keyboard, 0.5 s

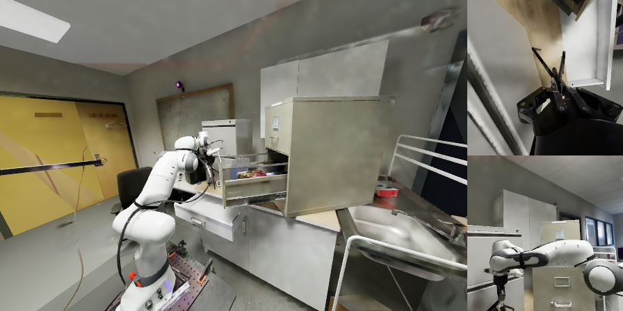R -238 390 1207, 10 99 10, -66 14 -73, 17. Camera 637, -1 23 97, 100 4 0

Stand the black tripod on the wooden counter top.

> r2 x17
